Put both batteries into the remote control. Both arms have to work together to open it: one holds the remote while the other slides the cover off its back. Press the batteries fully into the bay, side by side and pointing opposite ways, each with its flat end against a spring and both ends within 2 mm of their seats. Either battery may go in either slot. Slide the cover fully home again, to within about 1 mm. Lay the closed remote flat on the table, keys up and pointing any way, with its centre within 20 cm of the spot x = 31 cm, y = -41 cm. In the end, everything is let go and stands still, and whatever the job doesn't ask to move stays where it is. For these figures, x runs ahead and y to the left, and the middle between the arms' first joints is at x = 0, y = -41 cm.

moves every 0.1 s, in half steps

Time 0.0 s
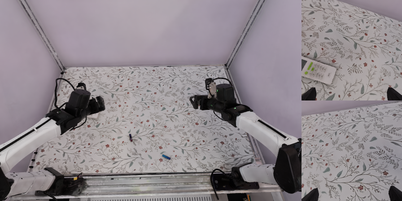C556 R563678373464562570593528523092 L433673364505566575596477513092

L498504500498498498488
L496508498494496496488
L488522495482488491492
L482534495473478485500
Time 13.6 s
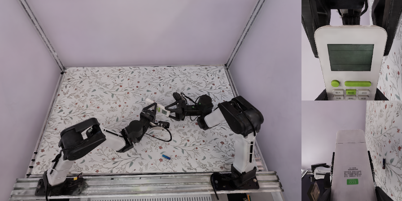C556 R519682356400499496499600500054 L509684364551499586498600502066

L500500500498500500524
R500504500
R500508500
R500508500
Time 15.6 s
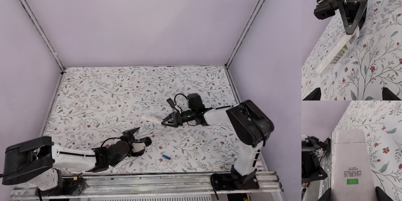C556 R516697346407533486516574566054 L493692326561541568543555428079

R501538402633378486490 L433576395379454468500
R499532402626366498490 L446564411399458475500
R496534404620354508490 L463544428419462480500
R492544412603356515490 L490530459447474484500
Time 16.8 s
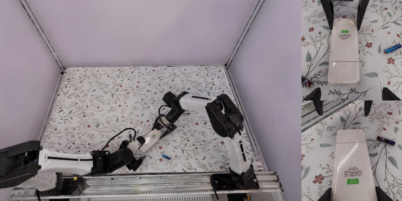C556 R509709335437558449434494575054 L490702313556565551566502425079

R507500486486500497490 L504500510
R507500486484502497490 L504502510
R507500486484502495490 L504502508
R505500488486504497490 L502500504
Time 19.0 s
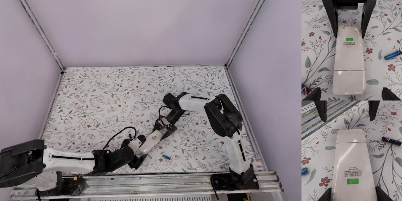C556 R510709333438556445434499575054 L493702315558562553567501426079

R502526508 L517550517504502496500
R502530506 L513552517
R506534502 L509550514
R510534498 L508542510500500500500
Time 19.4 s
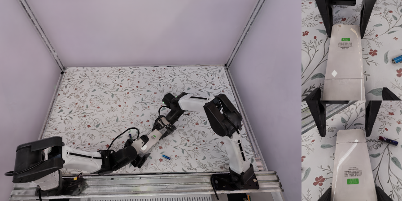C556 R509711334437556447434496575054 L495709318559561554567501425079

R512530497494502496490 L506534510500500502500
R512526495494502496490 L502526506
R512524493494502496490 L502518504
R512524493494502494490 L502510502
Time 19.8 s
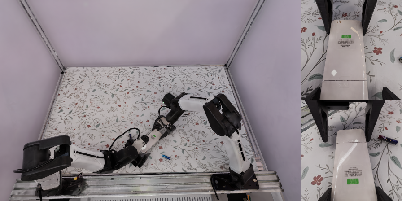C556 R509711335436556447434495575054 L495712319558561554567502426079

R512524493494502494490 L502508500
R514524491494502494490 L500508500
R512522493494502496490 L500510500
R510518494496500496490 L500512498
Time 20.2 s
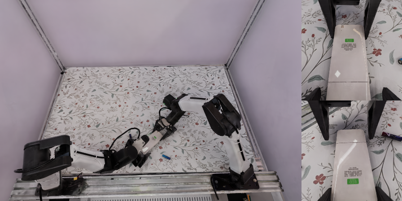C556 R510714333437556446434498575054 L496712319558561554567502425079

R504508500 L498510498
L498508498
hold
hold
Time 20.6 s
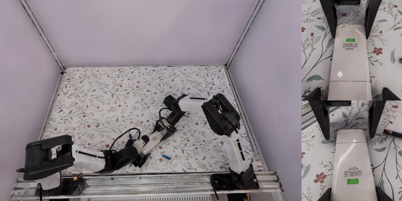C556 R511714333437556446434499576054 L496712319558561554567502425079

hold
L498504498
L498504498
L498504498498500502460
L498502498498500502460
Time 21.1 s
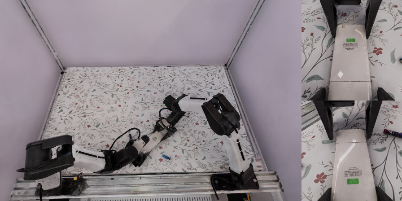C556 R511714333437556446434500576054 L496713319558561554567502425066

L498502498498500502460
R498498504 L498502498498500502460
R498498504 L498500498498500502460
L498502498498500502460
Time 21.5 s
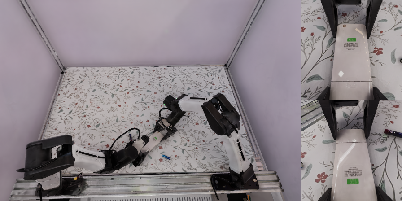C556 R511714333438556445434500575054 L496713320558561554567502426054

L498502498
L496500498
L490500494502500502490
L486500491
L477500485
L467500482
L455502472502498502490
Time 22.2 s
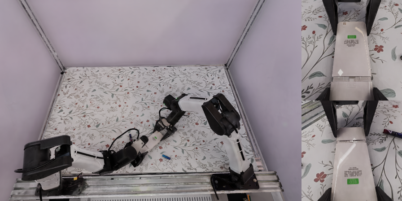C556 R511714334438557446434499575054 L494713319558562553567502425054

L450502466502496500490
L446502459500494500490
L440502457500494500490
L446504461
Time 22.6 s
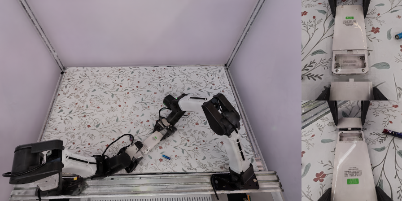C556 R511714334438557446434499575054 L487714312557564551565502424054

L455500470502494498490
L473500485504494498490
L480502493504496498490
L484502499504496498490
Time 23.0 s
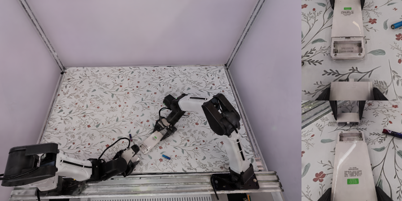C556 R511714334438557446434499575054 L484714308557564551565502424054

L486502501504496498490
L486502501
L486502501
L486502501
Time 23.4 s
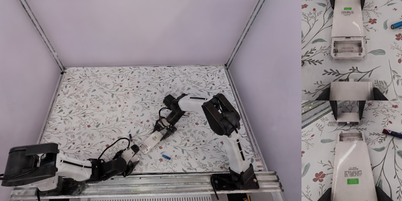C556 R511714334438557446434499575054 L484714308558564551565502424054

L486502501
L488502501
L490502502
L492502502
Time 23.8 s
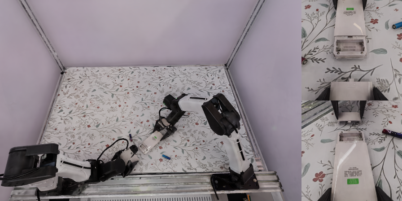C556 R511714334438557446434498575054 L483714308558562553566502425054

L494502500
hold
hold
hold
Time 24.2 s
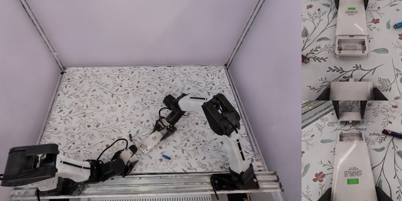C556 R511714334437557446434498575054 L482714309557562553567502425054

hold
L500502500500500502517
L500502500500500502517
L500502500500500502516
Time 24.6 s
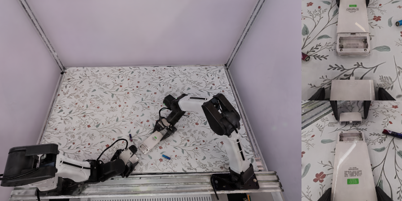C556 R511714334437556446434499575054 L481715308556563553567503426068

L504496500
L506496500
L506496500
L506496500
L502494500
L500494498500500502500
L492486494500500504500
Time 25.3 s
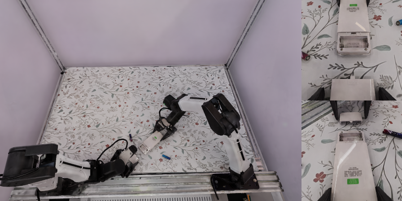C556 R511714334438556446434499575054 L481715308556564553567504426069

L484480491498502508500
L487472485499508516500
L489468481499516522500
L511476478498538544500
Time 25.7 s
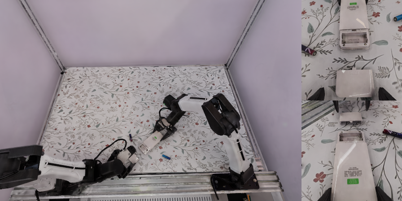C556 R511714334438556446434499575054 L478711306553568551564508424069

L533484476495560560500
L559490473490586576500
L567498471484602585500
L575504473478612587500
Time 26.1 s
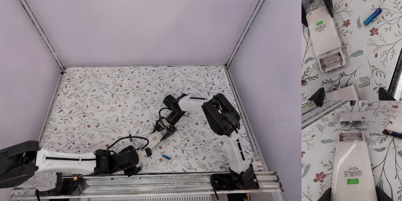C556 R511714334438556446434499575054 L492705304546582533531521407069

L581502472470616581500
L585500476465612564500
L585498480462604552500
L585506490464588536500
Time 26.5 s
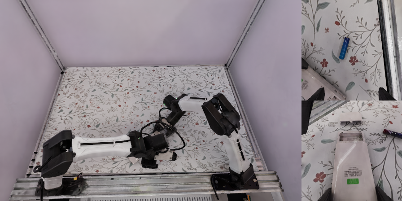C556 R511714334438556446434499575054 L510703304532594509485515402069

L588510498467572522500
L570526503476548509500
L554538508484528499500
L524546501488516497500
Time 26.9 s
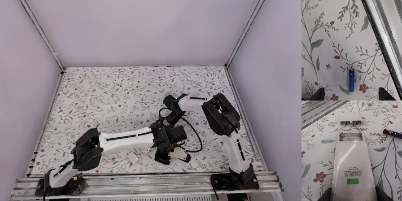C556 R511714334438556446434499575054 L525707306525597494458505409069

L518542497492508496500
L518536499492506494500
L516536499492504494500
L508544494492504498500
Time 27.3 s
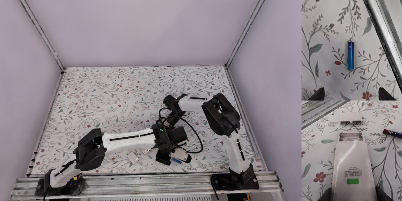C556 R511714334438556446434499575054 L527709306527596494457506410069

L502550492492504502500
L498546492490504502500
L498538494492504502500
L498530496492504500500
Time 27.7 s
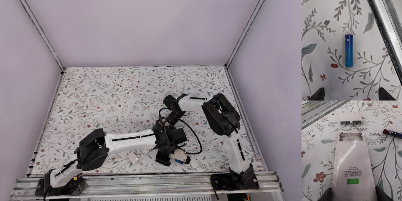C556 R511714334438556446434499575054 L526713306526596494457505410069

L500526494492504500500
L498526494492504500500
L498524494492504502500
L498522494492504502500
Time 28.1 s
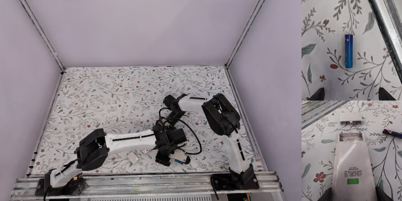C556 R511714334438556446434499575054 L526713306526596494457505410069

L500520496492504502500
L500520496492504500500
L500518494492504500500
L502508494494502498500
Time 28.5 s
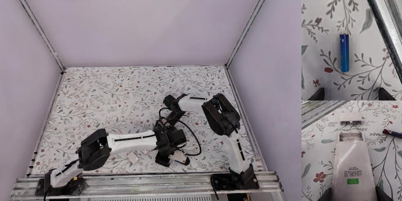C556 R511714334438556446434499575054 L526716305525596491456503410069

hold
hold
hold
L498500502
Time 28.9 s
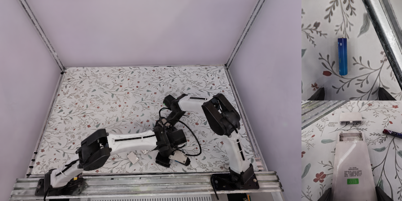C556 R511714334437556446434499575054 L527716305526596490455502411069

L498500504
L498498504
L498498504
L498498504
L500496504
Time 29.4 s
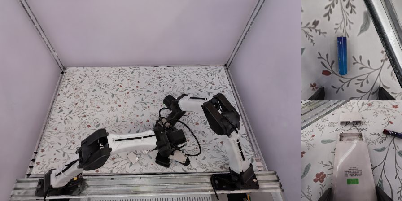C556 R511714334438556446434499575054 L526716305526596489456502410069

L500496502
L500496502
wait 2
L498494500500500502468
L494490502500500502468
L490474502498500504479
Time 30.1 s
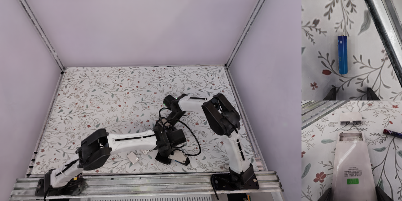C556 R511714334438556446434499575054 L526717305525596489456502410038

L486458503
L500436494494500500500
L519416487492500494500
L565408477491500478500
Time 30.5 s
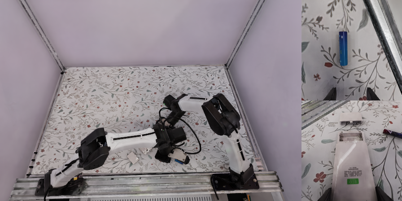C556 R511714334438556446434499575054 L525713305523597488456499410038

L594418468487500469500
L596458464487500471500
L588500464489500477500
L558542463492502492500
